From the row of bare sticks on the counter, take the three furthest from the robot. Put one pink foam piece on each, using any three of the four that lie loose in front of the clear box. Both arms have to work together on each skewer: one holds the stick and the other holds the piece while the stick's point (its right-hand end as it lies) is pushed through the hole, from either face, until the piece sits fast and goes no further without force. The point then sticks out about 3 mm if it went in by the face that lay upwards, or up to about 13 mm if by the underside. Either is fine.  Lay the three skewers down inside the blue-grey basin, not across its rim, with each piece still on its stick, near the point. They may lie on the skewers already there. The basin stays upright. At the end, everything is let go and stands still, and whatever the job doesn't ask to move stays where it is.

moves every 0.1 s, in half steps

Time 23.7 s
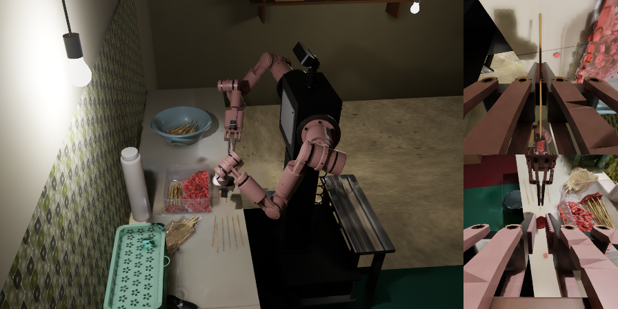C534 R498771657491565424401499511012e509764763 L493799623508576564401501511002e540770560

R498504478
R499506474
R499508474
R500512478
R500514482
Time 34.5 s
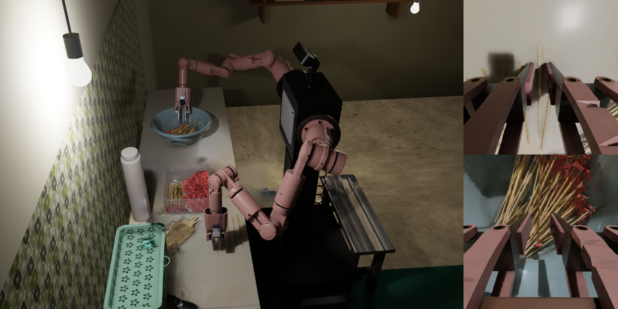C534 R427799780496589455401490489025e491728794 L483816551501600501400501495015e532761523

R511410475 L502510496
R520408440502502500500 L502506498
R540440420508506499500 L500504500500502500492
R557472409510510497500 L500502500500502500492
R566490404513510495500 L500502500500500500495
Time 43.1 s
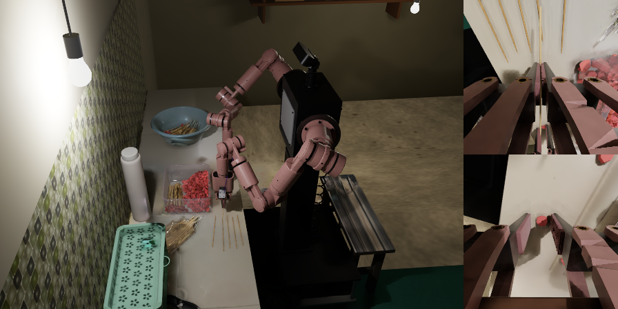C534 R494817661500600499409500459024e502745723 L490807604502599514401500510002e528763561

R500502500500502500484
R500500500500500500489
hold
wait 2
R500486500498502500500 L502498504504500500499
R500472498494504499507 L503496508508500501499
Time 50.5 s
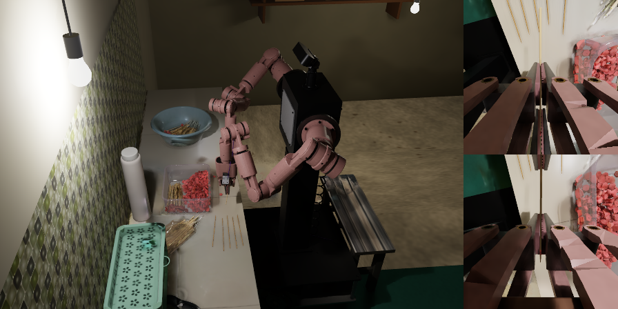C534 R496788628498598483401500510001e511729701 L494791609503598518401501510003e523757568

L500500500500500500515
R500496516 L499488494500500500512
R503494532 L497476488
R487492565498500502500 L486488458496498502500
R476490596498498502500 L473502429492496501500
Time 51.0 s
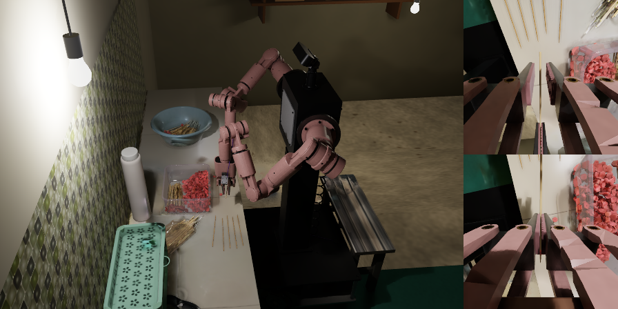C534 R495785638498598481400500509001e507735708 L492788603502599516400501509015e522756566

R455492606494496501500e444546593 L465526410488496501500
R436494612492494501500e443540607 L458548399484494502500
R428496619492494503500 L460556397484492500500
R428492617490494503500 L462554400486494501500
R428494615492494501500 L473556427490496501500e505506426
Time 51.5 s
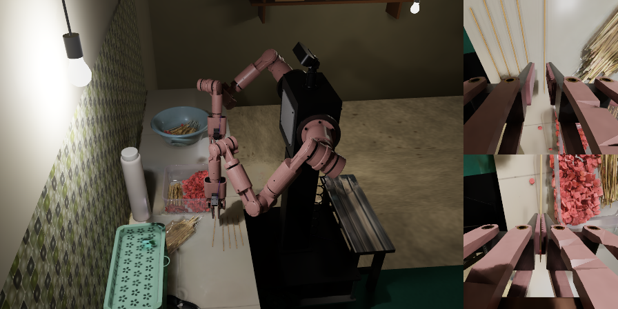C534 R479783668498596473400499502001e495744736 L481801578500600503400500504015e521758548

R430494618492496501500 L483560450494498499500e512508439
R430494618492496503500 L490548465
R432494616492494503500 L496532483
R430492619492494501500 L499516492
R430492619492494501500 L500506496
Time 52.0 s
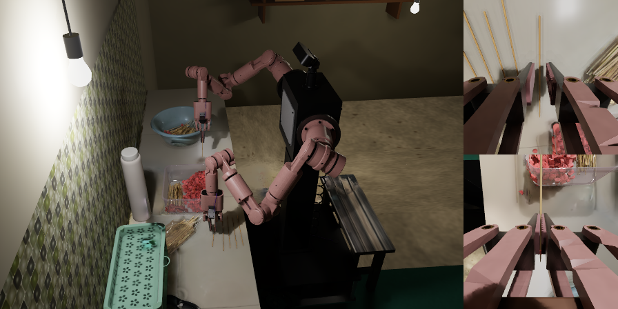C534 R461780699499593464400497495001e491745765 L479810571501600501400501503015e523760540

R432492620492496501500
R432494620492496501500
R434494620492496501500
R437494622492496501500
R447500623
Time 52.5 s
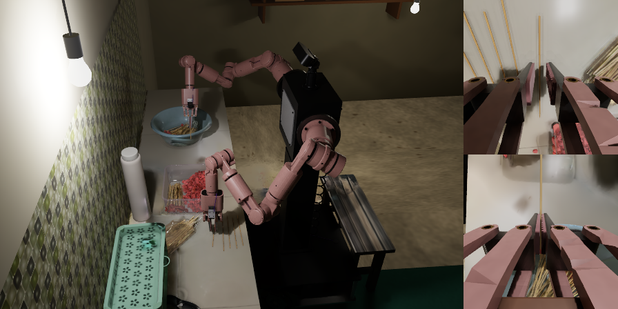C534 R443779731500590457401494489001e492738787 L479810571501600501400501503015e523760540

R453502628496500500500
R463506629
R467508631
R469516628
R469522628
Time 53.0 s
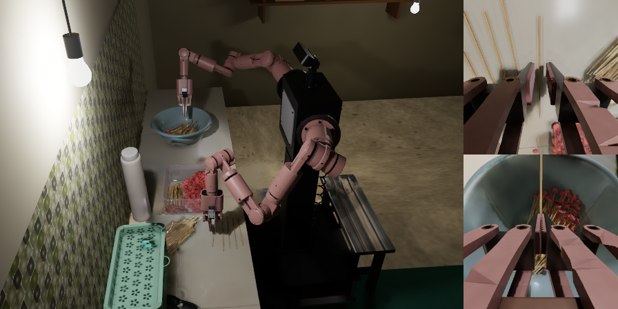C534 R433782766500589455401494488001e494728798 L479810571501600501400501503015e523760540

R478558594
R488590559
R497598532
R501594510
R502566502
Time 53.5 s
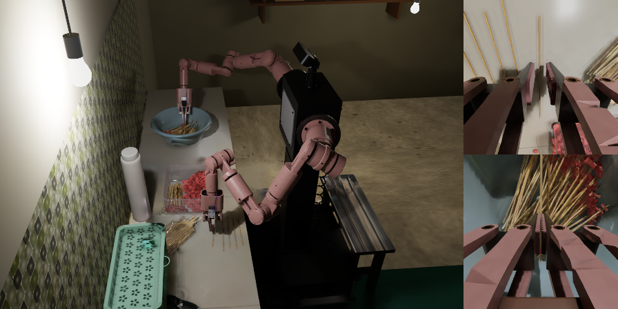C534 R431804779500590456401494489001e492727796 L479810571501600501400501503015e523760540

R504542498
R500520500
R500504500
hold
hold
hold
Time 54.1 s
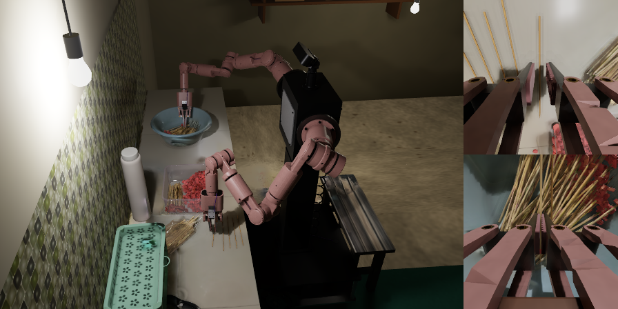C534 R431808779500590456401495489001e491727795 L479810571501600501400501503015e524760540

R500500500500500500526 L502510502
R500500500500500500526 L502522504
R499484508500500500520 L502524502
R501470514 L502524502
R503434506 L502520502
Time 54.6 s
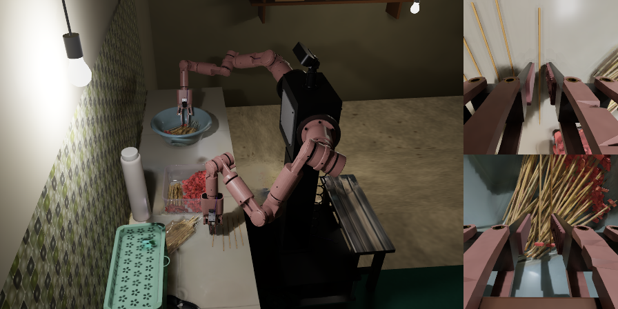C534 R431803780500589455401495489026e492726796 L479815572500600501400500503015e525761539

R508404497 L502514500
R522406460504502500500 L502510500
R534414419506504501500 L502506500
R556456399512506497500 L500504500500500500492
R565488392516512498500 L500502500500500500492
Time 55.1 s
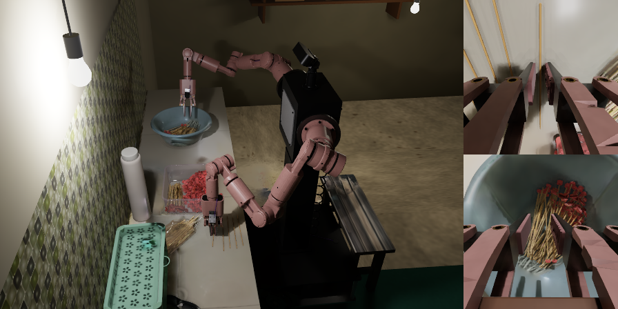C534 R440782762498592461400496497026e497731801 L479817572500600501400500503009e526762539

R572498387516512498500 L500500500500500500495
R570496384516512498500
R561496392514512497500
R556496399512512497500 L500502500
R542496426508508499500
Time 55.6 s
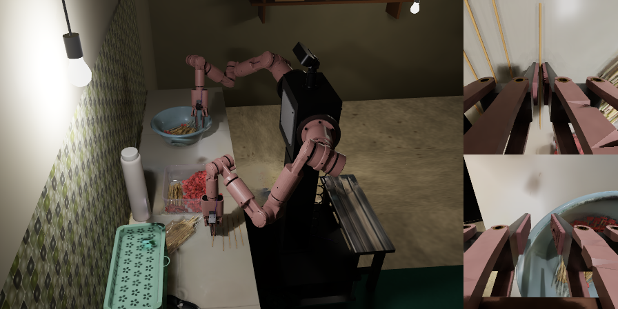C534 R457782734498597475400500510026e495740790 L479817572500600501400500503005e526762539

R524498458504502500500 L500502500
R510498481 L500502500500500500495
R501500494 L500502500500500500495
hold
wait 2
L500500500500500500514
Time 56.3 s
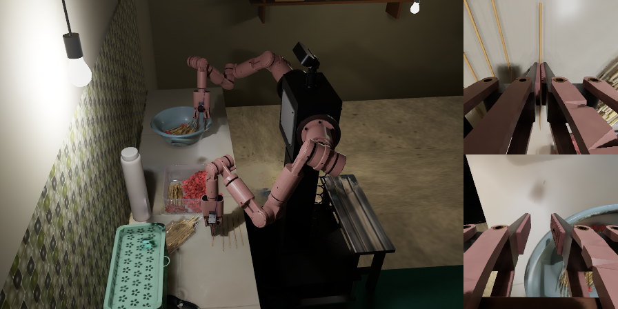C534 R459782729497597476401499510026e494741786 L479817572500600501400500503002e526762539

L500500500500500500505
hold
hold
hold
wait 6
L500500500500500500496
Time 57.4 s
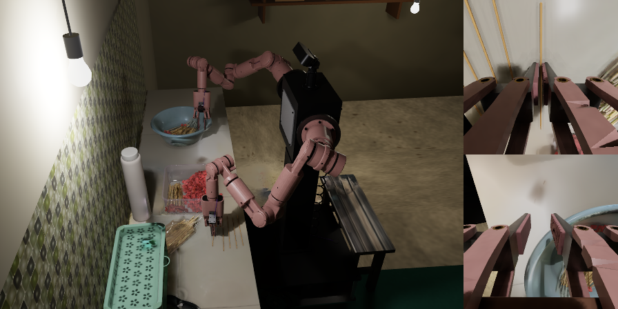C534 R459782729497597476401499510026e494741786 L479817572501600501400501503003e526762539

hold
hold
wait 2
L500500500500500500514
hold
hold
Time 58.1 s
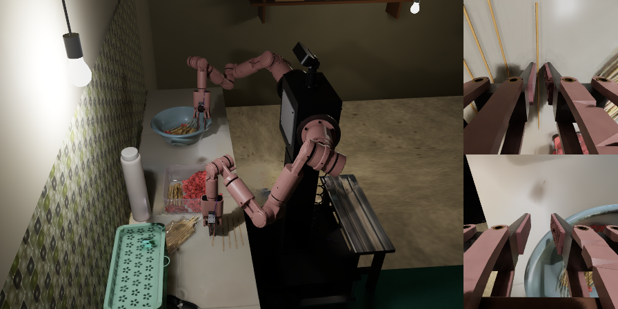C534 R459782729497597476401499510026e494741786 L478817572499600502400499504012e526762539

L500500500500500500494
L500500498500500500492
L500500500500500500495
hold
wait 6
R510500485 L500490500
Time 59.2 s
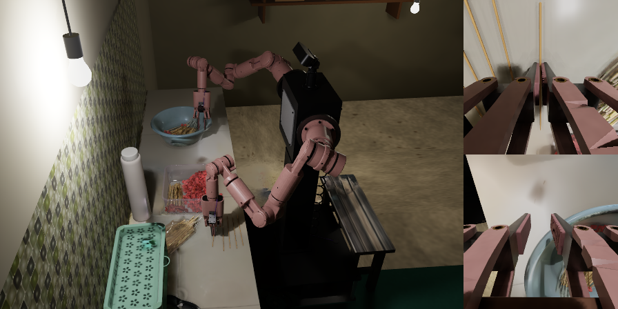C534 R460782729497597476401499510026e494742784 L479817572501600501400501503002e526762539

R519502472 L500480498
R536506439502500500500 L507464511
R551508413504500498500 L514450524502502500500
R561508390 L525454547508504501500
R566510382502498500500e491508409 L536464562510504501500
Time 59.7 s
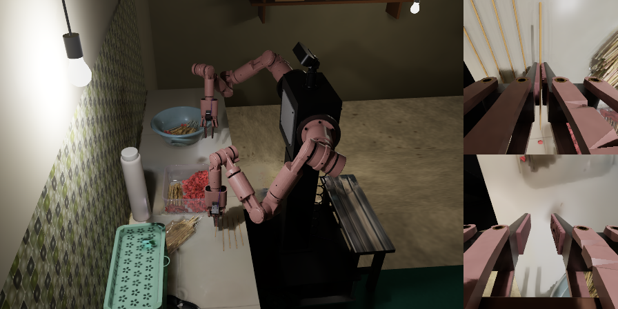C534 R472784708498598478401500512026e492746768 L483807579500600504400500505002e525761544

R571510379504498500500e494502401 L539472572510504499500
R570508382 L533480574508504499500
R573508379502496498500 L522490579508504501500
R568510382504498498500 L513496586508502501500
R557516375 L509502587504502498500
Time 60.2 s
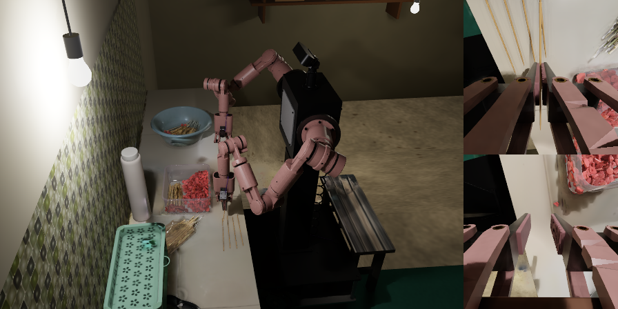C534 R489788676498598482401500511026e495746740 L491804600502599511400501508002e526762557

R541526373502498500500 L505504589504504498500
R527534374 L504504581
R517538377 L503504569504502500500e513496554
R512550403 L503502547e516500544
R507560426 L505502531
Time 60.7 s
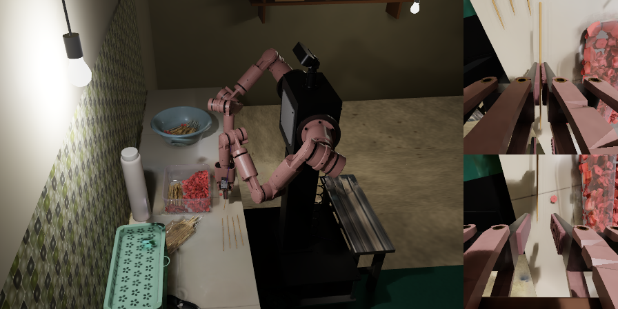C534 R494799646498598482401500511026e504743718 L492805618502599514401500510002e527760569

R503548454 L501500514
R502536478
R501518492
R500504500
hold
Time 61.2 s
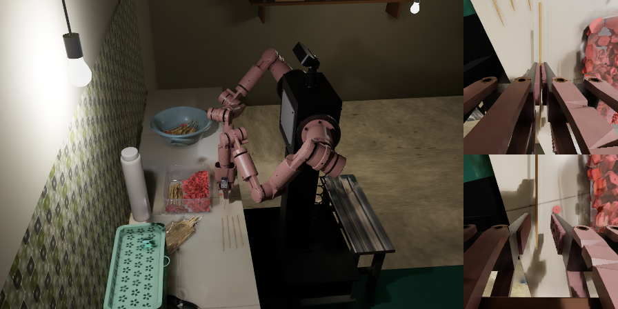C534 R494806641498598483401500511026e506743715 L492805618502599514401501510002e527760570

hold
R506500501500500500474
R510500499500500500474
R506500499500500500486
hold
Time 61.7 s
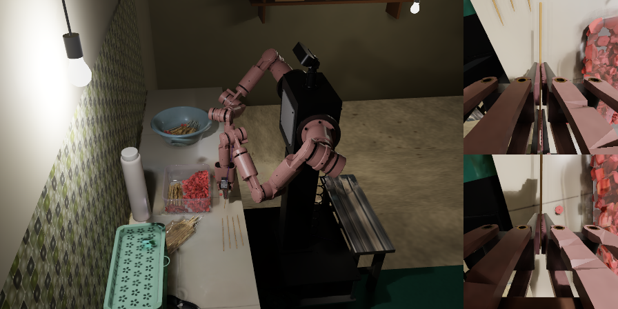C534 R495806641498598483401500511001e507743715 L492805618502599514401501510002e527760570

L500500500500500500514
L500502500500500500514
L500508496500500500510
L499514490
L499510492500500500485
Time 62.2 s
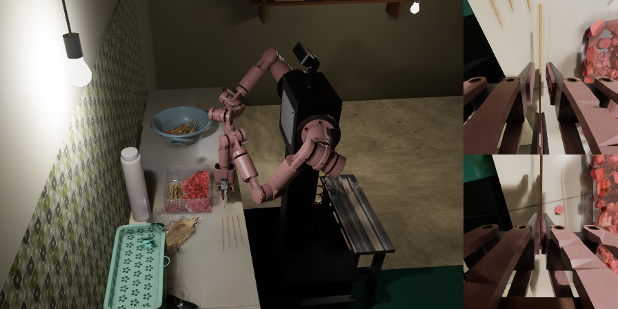C534 R495806641498598483401500511001e507743715 L491807618502599514400501510011e527760569

L500504498500500500485
R500500500500500500526 L500502500500500500494
R500500500500500500526 Le507504507
R498500500500494500519 L502502484e508508497
R498500500502488500500 L503502468
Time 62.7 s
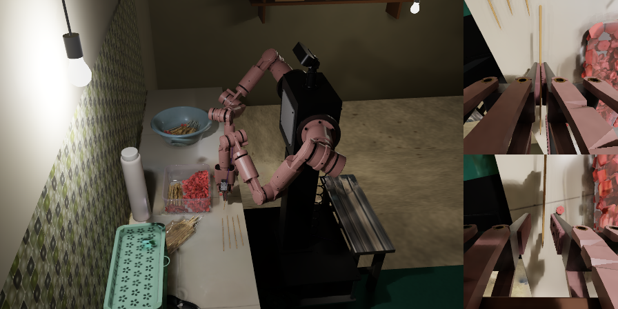C534 R495806641499599483400500507025e507742715 L491807616501599515401500510002e528762567

R496502500506472503500 L501502430
R492502497506460505500 L500502401
R488500497508452503500 L499502389
R488500497510446503500 L501502388
R488500495510446505500 L502502420
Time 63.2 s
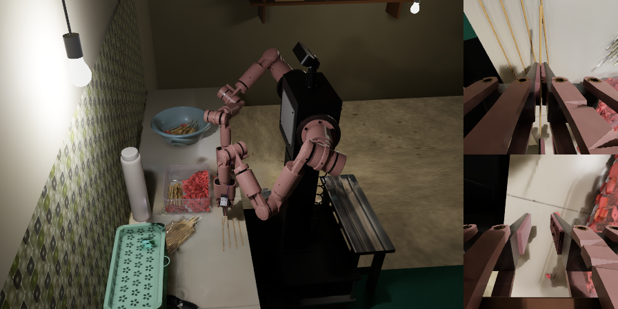C534 R492806641501600491407498464025e505734710 L492807590502599514400500510002e531766553

R488500495508446505500 L501502452
R486500497508448503500 L500502478
R488502497510452503500 L501502494
R488504495508458505500 Le496496483
R488504495506460505500 Le494496481
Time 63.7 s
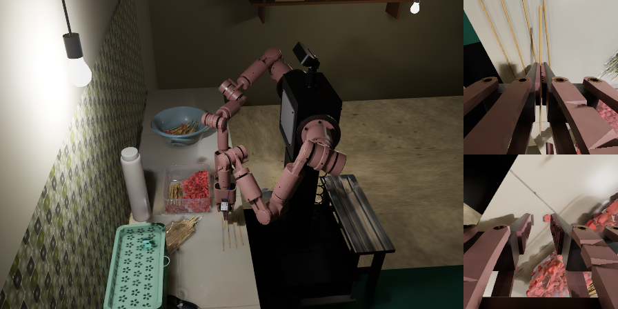C534 R489807639500600499434499425025e507724702 L492808586502599514400501510002e531766548

R484510494504476500500 L499500494
R483514492502492500500
R490506497
hold
hold
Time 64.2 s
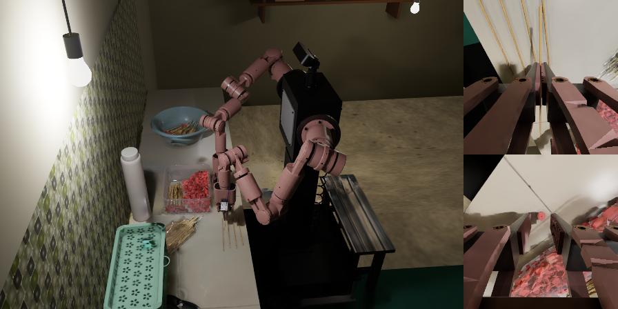C534 R486809638500600500440500420025e511717697 L492808586502599514400501510002e531766547

hold
hold
hold
R500512500
R500526500500502500500
R502528500
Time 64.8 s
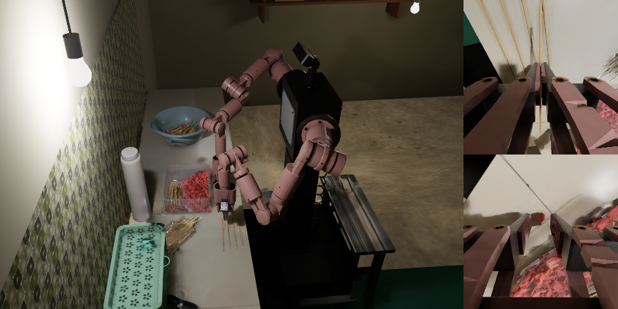C534 R486812638500600500439500421025e512717696 L492808585502599514400501510002e531766547

R500526498500502500500
R502520500
R502514500
R500508498
R502506498
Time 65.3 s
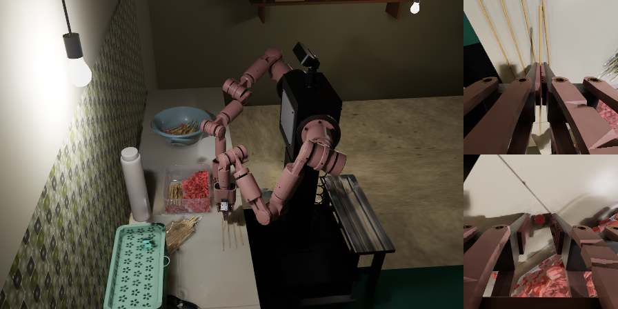C534 R485816638499600500439499421025e513716695 L492808585502599514400501510002e531766547

R502506500
R502504500
hold
hold
hold
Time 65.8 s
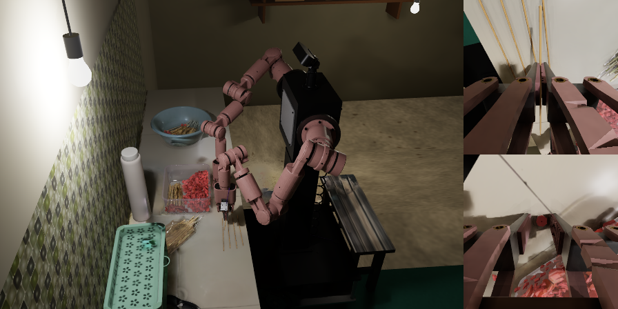C534 R486817638499600500439500421025e513717695 L492808585502599514400501510002e531766547

hold
hold
R500502500
hold
hold
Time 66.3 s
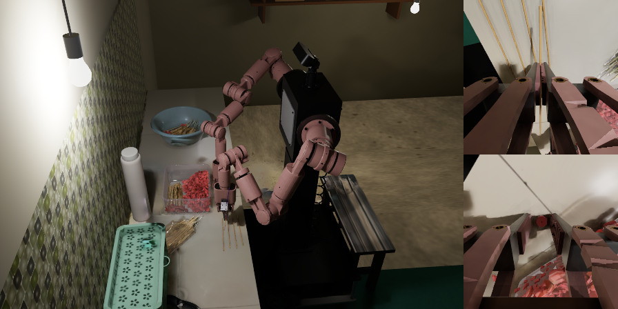C534 R486817638499600500439500421025e514717694 L492808585502599514400501510002e531766547

hold
hold
hold
R500504500
R500504500
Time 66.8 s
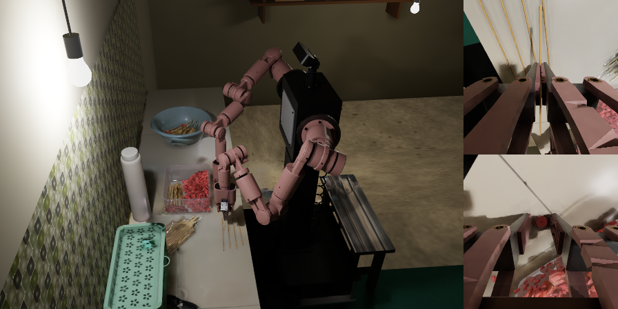C534 R486818638499600500439500421025e514717694 L492808585502599514400501510002e531766547

hold
hold
hold
hold
hold
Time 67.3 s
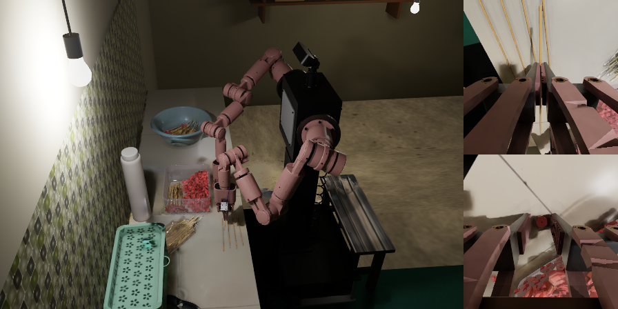C534 R486818638500600500439500421025e514717694 L492808585502599514400501510002e531766547

R500502500
R500504500
hold
hold
hold
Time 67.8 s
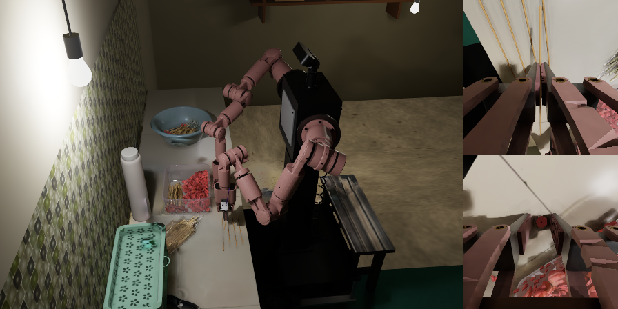C534 R486818638500600500439500421025e514718694 L492808585502599514400501510002e531766547

hold
R500498500
R500496500
R500498500500500500484
R500498500500500500484
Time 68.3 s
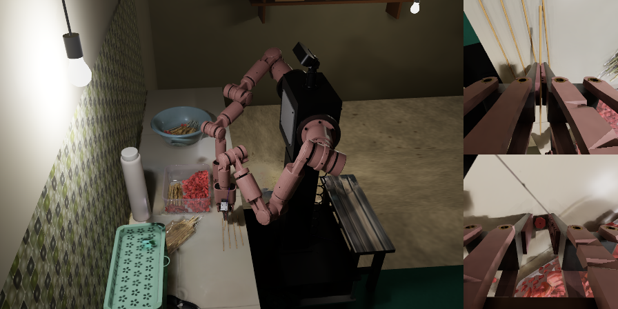C534 R486818638500600500439499421016e514718695 L492808585502599514400501510002e531766547

R500500500500500500490
hold
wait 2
R500484500496504500500 L499500506504500500499
R500470500492508497500 L501498512506500499499
R497440508482520496500 L504494524510500497499
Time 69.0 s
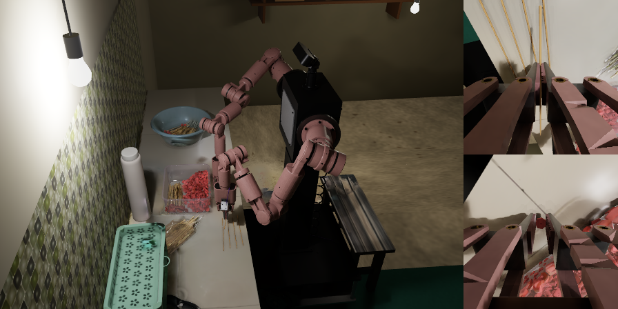C534 R487811637502600495434497425013e511725701 L492807588503598517401501510002e531766547

R506420517475526491500 L505492535516500498499
R511416527465536486500 L505488549524500498499
R518424540461542484500 L508484563528500497499e514508503
R520428542461542486500 L509484571532500497499e518510506
R522432544461544486500 L508482575534500497499
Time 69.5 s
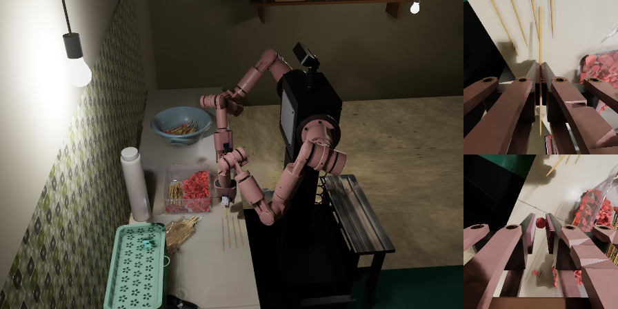C534 R493790645507591460411488457013e505751726 L494803604505591542401500511002e535768549

R523432547461544484500 L511482571533500495499
R522432544461542484500 L508484563531500495499
R524432545461544484500 L507488551524500496499
R524434543463544484500 L506492539518500498499
R518452524469536487500 L503494526512500499499
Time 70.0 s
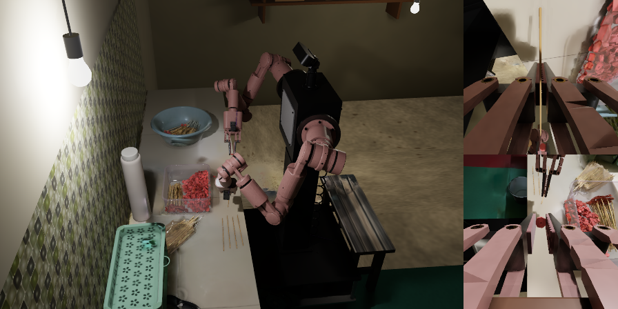C534 R500771656497571429400494499013e517767741 L496800619507578562401500511002e540771552

R512474505475530489500 L503496514506500499499
R507502491487516493500 L501498508
R502520480
R499514488
hold
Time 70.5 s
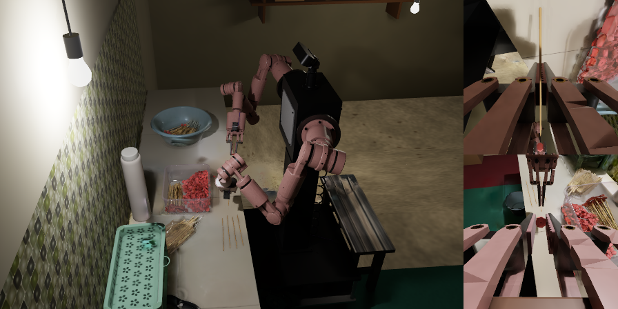C534 R501771654492564424400499510013e526772743 L496799620508577564401501511002e541771553

hold
hold
R497506490
R496510478
R498512476
R498514476
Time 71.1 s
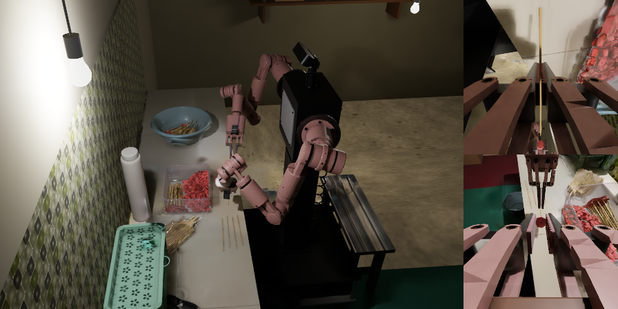C534 R500773649492564424400499510013e528772742 L496799620508577564401501511002e541771553

R498516480
R498516482
R499510490
hold
hold
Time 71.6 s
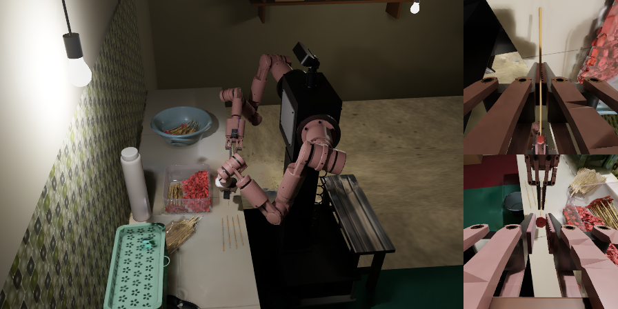C534 R500776646492564424400499510013e529773741 L496799620508577564401501511002e541771553

hold
R498504496
R497506492
R499506492
R501506492
R499508492
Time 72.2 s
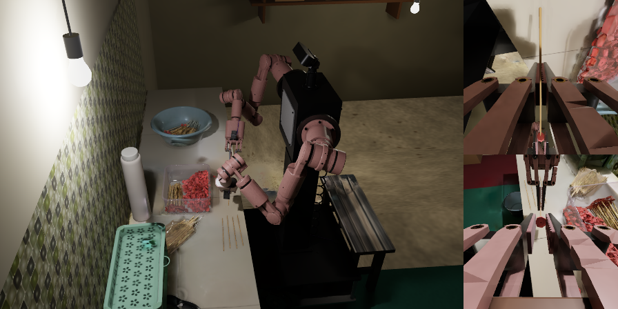C534 R499777644492564424400499510013e530773741 L496799620508577564401501511002e541771553

R499508492
R501508492
R499508490
R499504494
hold
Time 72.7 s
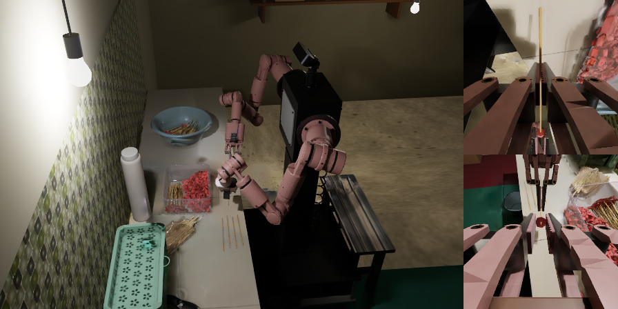C534 R499779642492564424400499510013e531773740 L496799620508577564401501511002e541771553

hold
hold
R500504496
R499506492
R499506494
R499506494
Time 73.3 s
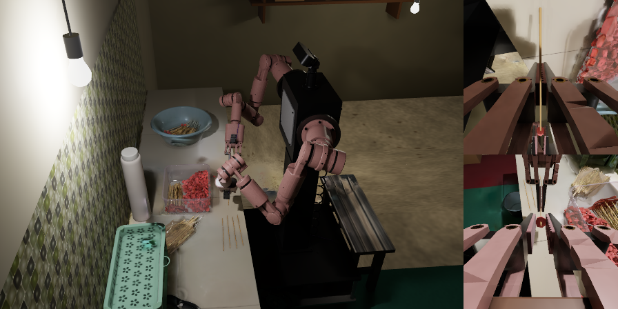C534 R499780641492564424400499510013e531773740 L496799620508577564401501511002e541771553

R500504496
R500504498
hold
hold
hold
hold
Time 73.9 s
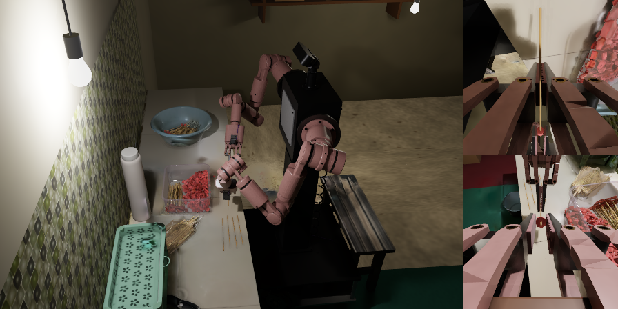C534 R499781641492564424400499510013e532773740 L496800620508577564401501511002e541771553

R500500500500500500514
R500500498500500500514
R499498494508500499510 L499498494494500501499
R499498490516500498500 L499494490488500501499
R494494475528500499500 L496488481478500502499
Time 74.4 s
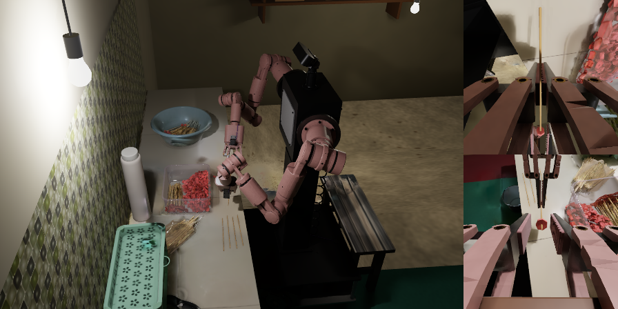C534 R498782639493572431401499510025e527768733 L495799618507581559401501510002e538770554

R493498465543500496500 L493482473467500505499
R493502455549500497500 L493478473463500506499
R493510453551500497500 L491474473461502506499
R494514459547498497500 L492476477463502504499
R497520468545498496500 L492476481467500505499
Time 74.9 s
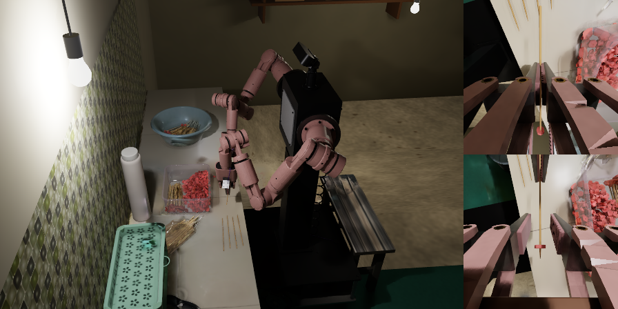C534 R496786630496595470401499510025e516743706 L494793611504596528400501510002e525760562

R498518480532500497475 L493482487477502506499
R499512490520500500475 L497488492486502503499
R499504494510500501486e491464487 L498496496492500501499e500494522
Re488484501 Le507500515
R496498500
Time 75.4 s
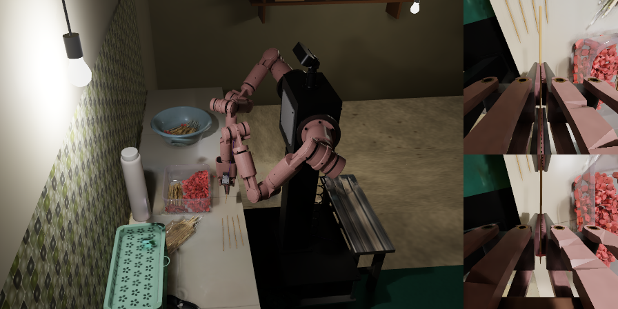C534 R496788627497598483401499510001e515730698 L493791609502598517401500510002e523757567

hold
hold
hold
L500498500500500500515
L500498500500500500515
R502498516 L499490494500500500512
